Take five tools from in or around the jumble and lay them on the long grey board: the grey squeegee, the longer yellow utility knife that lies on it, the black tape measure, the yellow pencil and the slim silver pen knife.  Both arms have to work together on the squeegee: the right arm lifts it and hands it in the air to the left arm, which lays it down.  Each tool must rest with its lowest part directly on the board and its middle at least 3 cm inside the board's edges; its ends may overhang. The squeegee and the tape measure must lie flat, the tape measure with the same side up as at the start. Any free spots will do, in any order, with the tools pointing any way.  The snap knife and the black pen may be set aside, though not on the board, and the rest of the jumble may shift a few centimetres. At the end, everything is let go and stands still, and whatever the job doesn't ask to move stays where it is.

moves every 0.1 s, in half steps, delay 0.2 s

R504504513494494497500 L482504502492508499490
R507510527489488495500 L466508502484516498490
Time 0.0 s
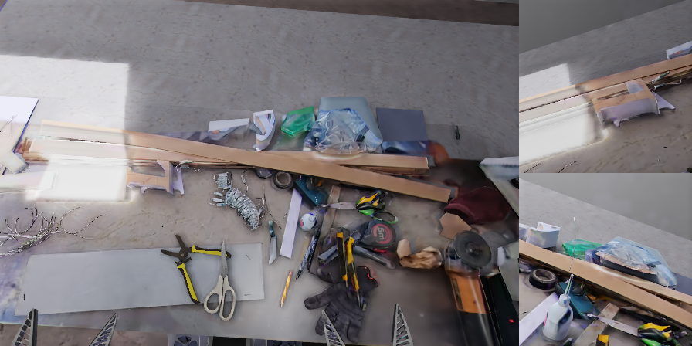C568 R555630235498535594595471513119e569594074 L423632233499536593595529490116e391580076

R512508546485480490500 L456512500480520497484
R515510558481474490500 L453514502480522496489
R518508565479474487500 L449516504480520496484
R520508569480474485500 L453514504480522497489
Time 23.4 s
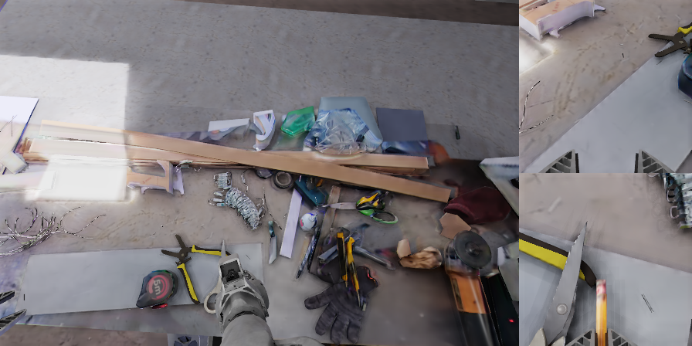C568 R494671250488594533595501532005e572538216 L389640234546573550573500431038e364559111

R499506504
R499504504502500500514
R501504504502500500512
R502504502500500500510
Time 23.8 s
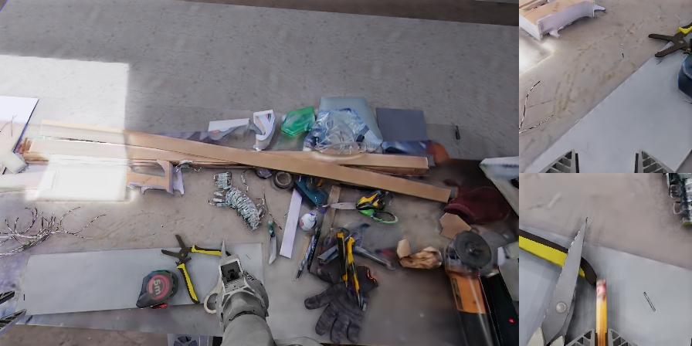C568 R494672250488594533595501532006e571538217 L389640234546573550573500431038e364559111

hold
hold
R500504498
hold
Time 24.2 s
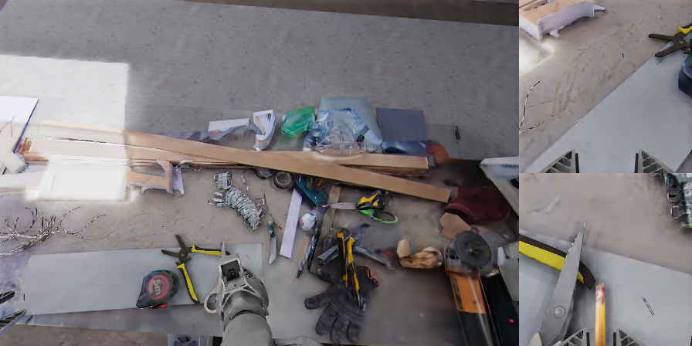C568 R494672250488594533595501532016e571538217 L389640234546573550573500431038e364559111

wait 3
R500478498
R500456498
R507420507
R517398512502502500500
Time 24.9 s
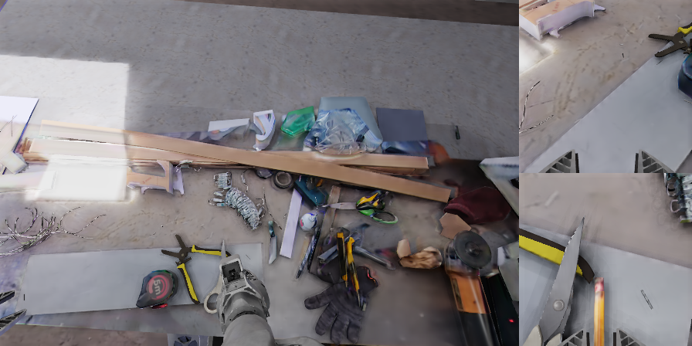C568 R495668249489594532595501532016e574534214 L389640234546573550573500431038e364559111

R554412523502508500500e568460454
R585436529500512502500e588480445
R605460527498514502507
R607470528498514500507
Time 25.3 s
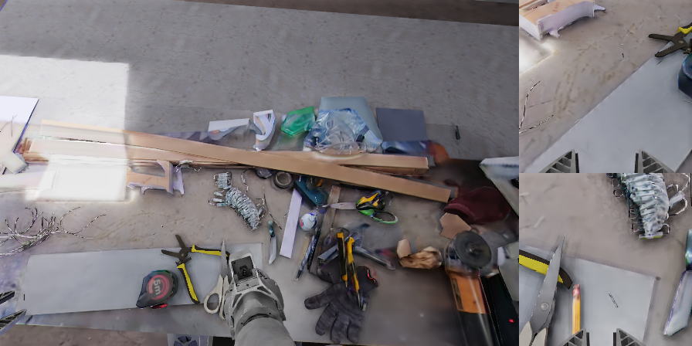C568 R506655251491595531596501527016e583528208 L389640234546573550573500431038e364559111

R607472528498514500507
R607472532498514500500e568512438
R607472532498514502505e562518439
R611476528498514500500
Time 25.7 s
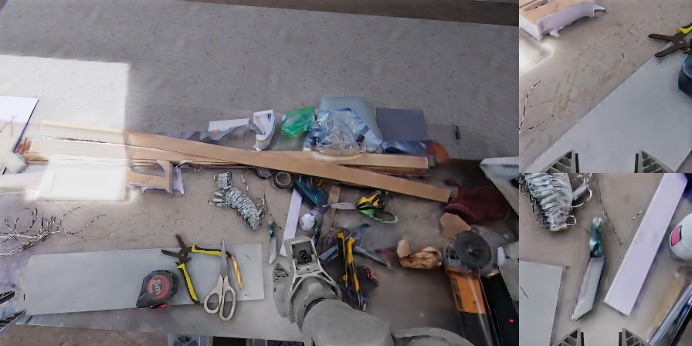C568 R531651256495596528599501517025e598527195 L389640234546573550573500431038e364559111

R597474528498512500500
R587476529500512500500
R572480523500510500500e526520467
R556484519500508500500e521522474
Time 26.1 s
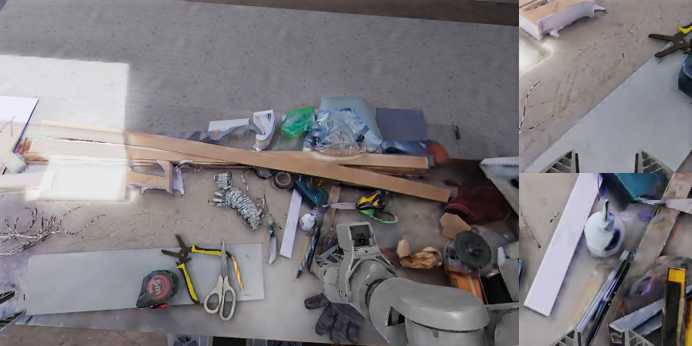C568 R550648259497597526600500509027e605530187 L389640234546573550573500431038e364559111

R542486517500506500505
R532488514502504500505
R525490511
R521492509500502500500
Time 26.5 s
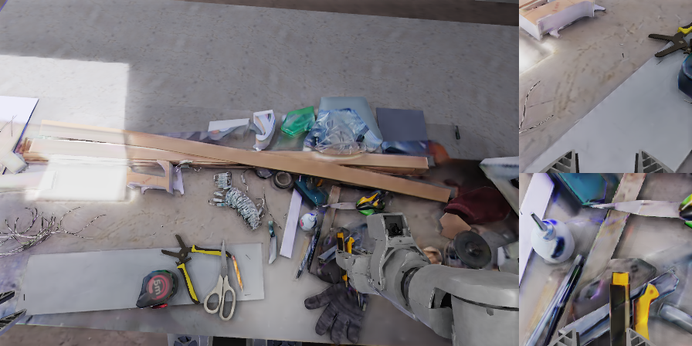C568 R559646261498597525600501504031e609532183 L389640234546573550573500431038e364559111

R513492508
R503494504
R498496502
R499496504
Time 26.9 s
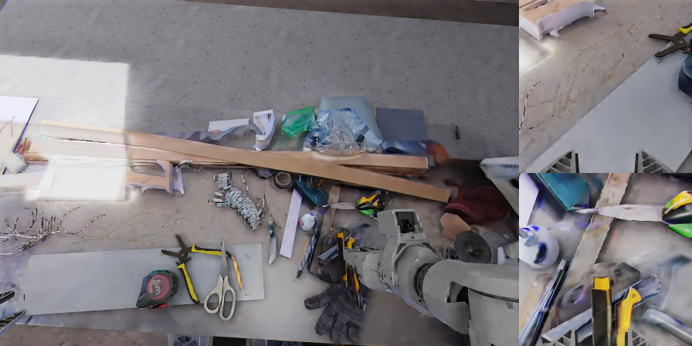C568 R562646262499597525600501503031e609533182 L389640234546573550573500431038e364559111

R499496504
R500496502
hold
hold
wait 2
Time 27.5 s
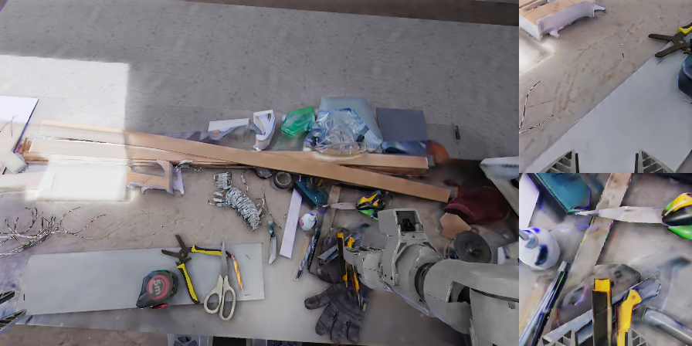C568 R562645262499597525600501503031e609533183 L389640234546573550573500431038e364559111

R500520516
R500542532
R498554544
R498560544
R498552534e486532534
R497544524500502500500e491532523
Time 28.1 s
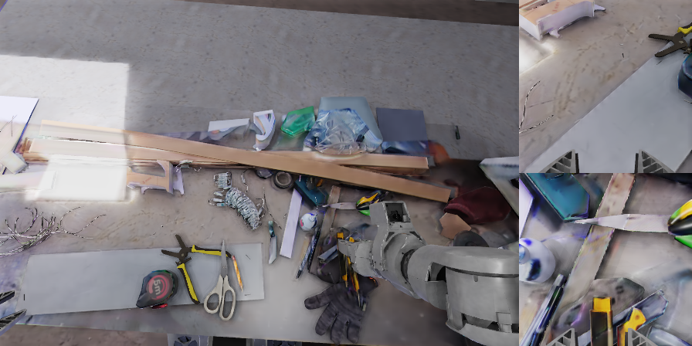C568 R562654269498597525600501503031e606536188 L389640234546573550573500431038e364559111

R501536510
R501526508
R497516510
R495512509
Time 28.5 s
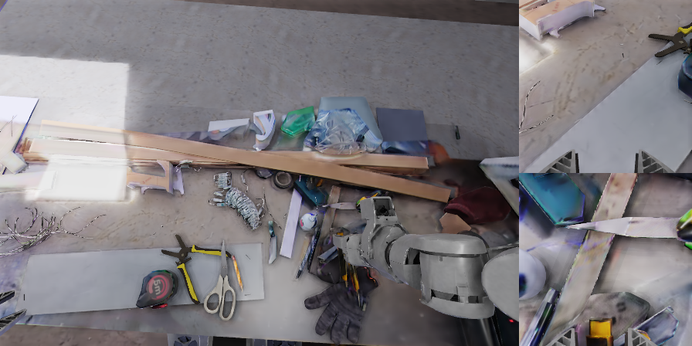C568 R562662271499597524600501502031e605540192 L389640234546573550573500431038e364559111

R495508507
R497506508
R497502508
R497500508
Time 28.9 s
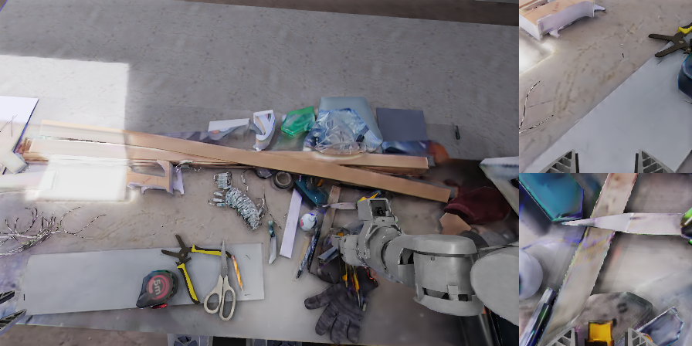C568 R562664272499597524600501502031e604541193 L389640234546573550573500431038e364559111

R497498510
R497498510
R497498506
R498498504
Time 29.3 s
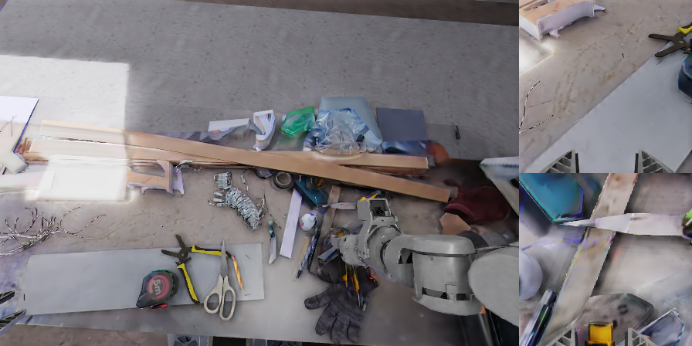C568 R562664272499597525600501502031e604541193 L389640234546573550573500431038e364559111

hold
hold
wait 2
R500500500500500500470
R500500500500500500470
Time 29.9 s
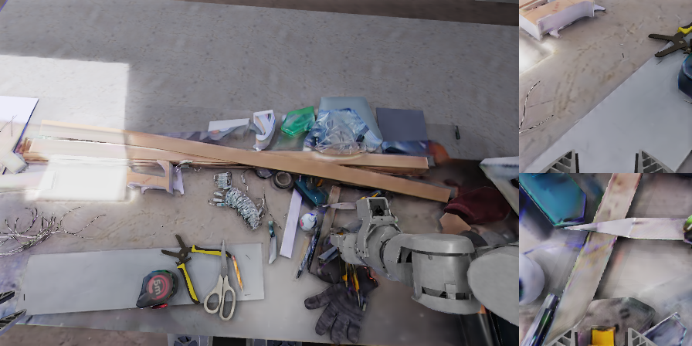C568 R561664273499597525600501502031e604541193 L389640234546573550573500431038e364559111

R500500500500500500482
R500500500500500500482
R500500500500500500482
R498474498
R496450498
R459454473494494499490
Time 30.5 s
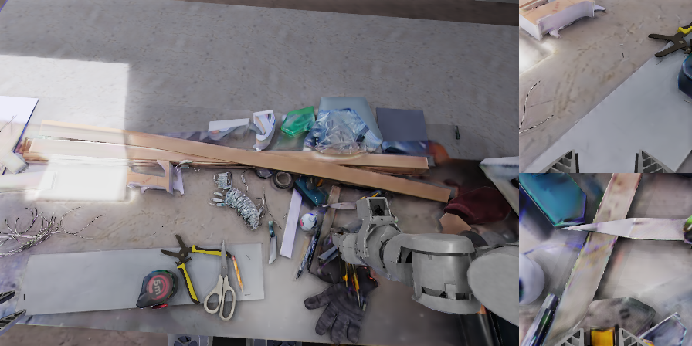C568 R561661272499597525600501502019e603539193 L389640234546573550573500431038e364559111

R424470448486490498490
R404494431482486496490
R402508429482484496490e458500547
R404518429482486496490e456508547
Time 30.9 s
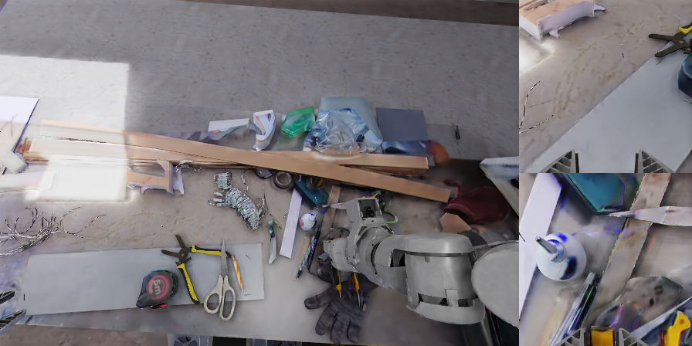C568 R548656264498598517600501507019e600536197 L389640234546573550573500431038e364559111

R413522426482488496490
R425524440484488496490
R438524452486490496490
R456534464490492497490
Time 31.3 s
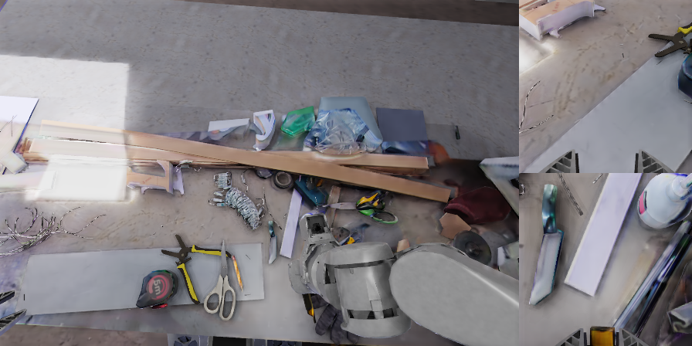C568 R527660251498600505599501516019e590537206 L389640234546573550573500431038e364559111

R467542472494494497490
R484540484
R493534491
R500526498
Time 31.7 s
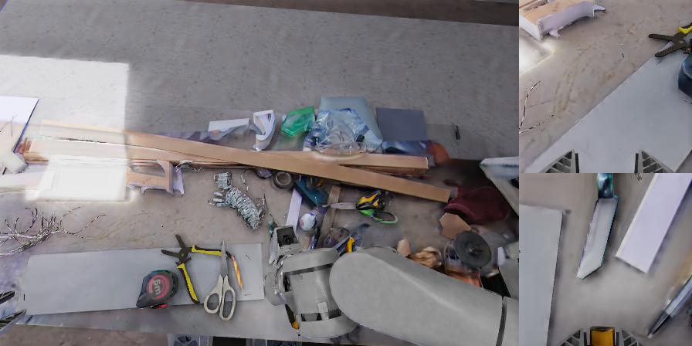C568 R522666246500600501598500519019e585539210 L389640234546573550573500431038e364559111

R502522498
R502520498
R502518496
R504516499
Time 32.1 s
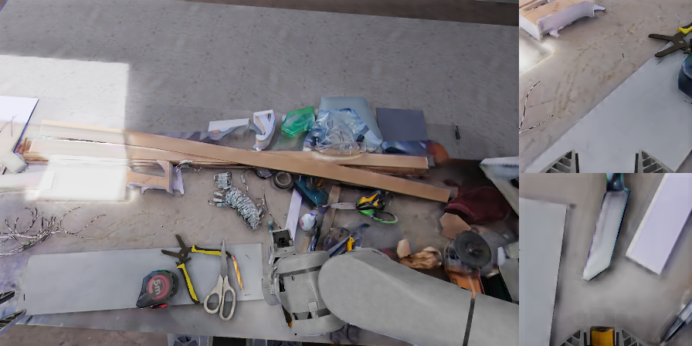C568 R521670246499600502598500519019e583542212 L389640234546573550573500431038e364559111

R506514499
R506512499
R506512497
R506512497
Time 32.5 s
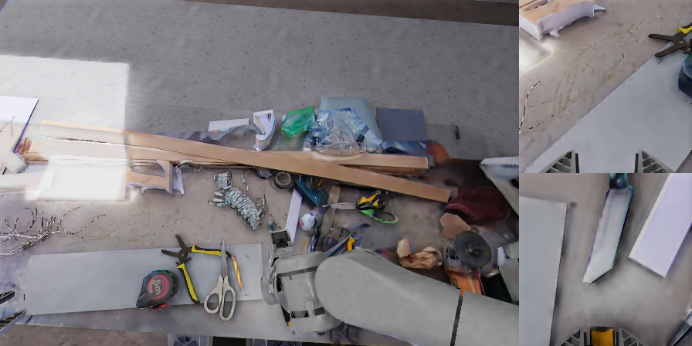C568 R521672246499600502598501519019e583543212 L389640234546573550573500431038e364559111

R506510497
R506508497498500500514
R508506497498500500512
R509504495498500498511
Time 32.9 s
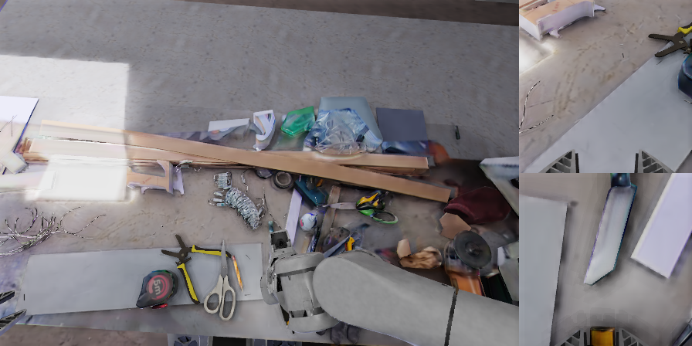C568 R520673247499600502598501519019e583544212 L389640234546573550573500431038e364559111

R509504495
R509504495
R509504495
R504502497
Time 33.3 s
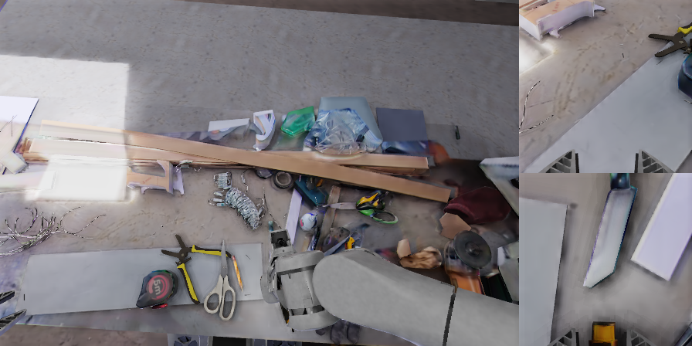C568 R521674247499600501598501519030e583544212 L389640234546573550573500431038e364559111

hold
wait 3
R500476498
R500452498
R509418505
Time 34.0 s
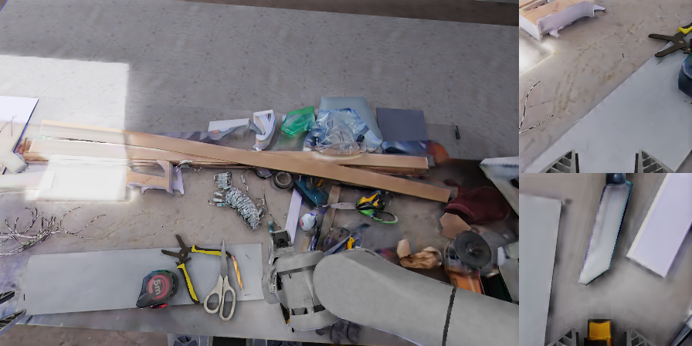C568 R521673245500600500598500519030e584542212 L389640234546573550573500431038e364559111

R517396508504500502500
R557416513508504503500
R595444512510506501500
R612468510510508501500
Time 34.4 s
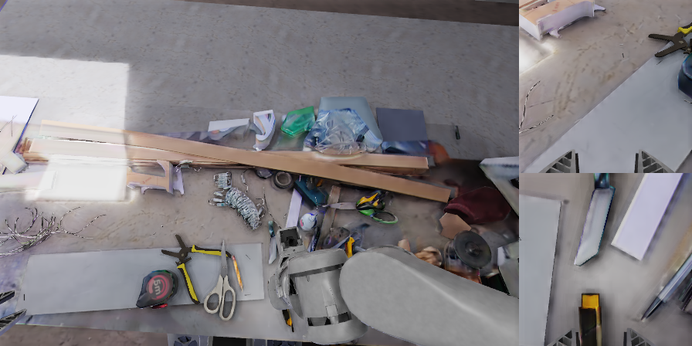C568 R531657245500600502598500518030e592536203 L389640234546573550573500431038e364559111

R611476512510508503500
R602482509507508505500
R590484507507508505500
R571486509508506503500
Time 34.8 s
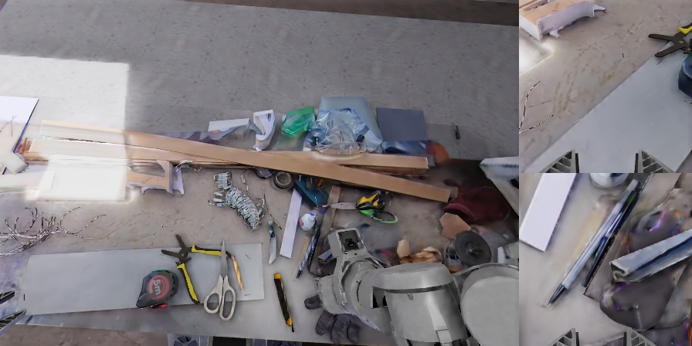C568 R552654246500600506599499513030e604536191 L389640234546573550573500431038e364559111

R557488509506504503500e526506453
R541490509506504503500e516502466
R533488510506504503500
R523490509
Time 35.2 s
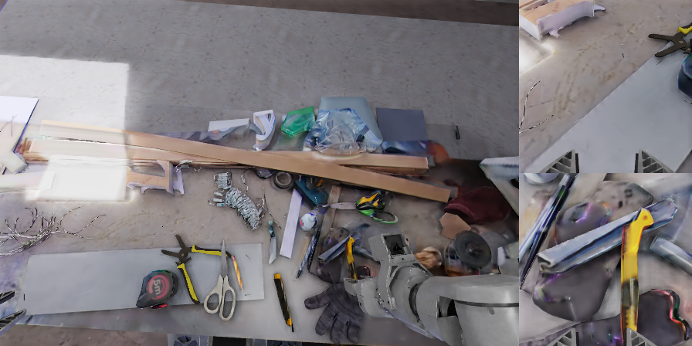C568 R566653246499600510600500510030e611539181 L389640234546573550573500431038e364559111

R519494506
R509496505
R501496504
R497496506
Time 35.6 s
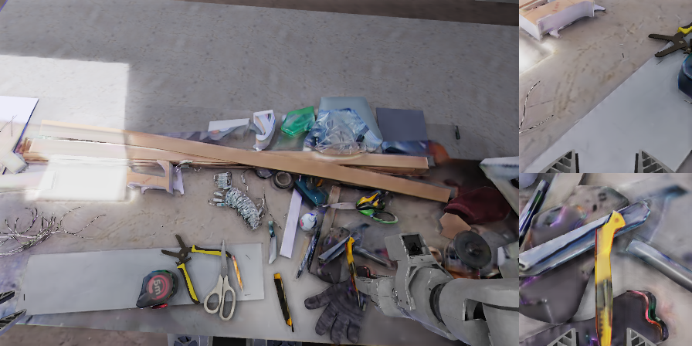C568 R569652247499599510600500509030e612539178 L389640234546573550573500431038e364559111

R497496506
R499498504
R499498504
hold
